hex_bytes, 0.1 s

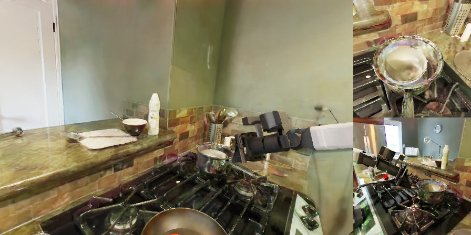R 267 274 610, -35 48 81, 92 0 40, 58. Camera 432, 2 20 98, 100 -8 0

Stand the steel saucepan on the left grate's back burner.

7E780583D8078008063D1
